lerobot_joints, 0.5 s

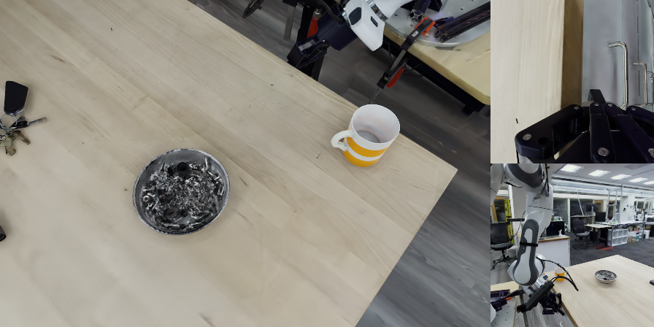R joints 9 32 5 -157 -140 128 66, 352 -2 -45, 60 -36 -71, -79 -11 -61, 0. Camera 759 337 548, -30 -35 -89, -75 66 -1
{"j1.pos": 9.1, "j2.pos": 31.7, "j3.pos": 5.3, "j4.pos": -157.4, "j5.pos": -139.7, "j6.pos": 127.7, "j7.pos": 65.8, "grip.pos": 0}

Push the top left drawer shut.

{"j1.pos": 9.5, "j2.pos": 32.5, "j3.pos": 5.4, "j4.pos": -157.5, "j5.pos": -140.2, "j6.pos": 126.8, "j7.pos": 67.1, "grip.pos": 0}
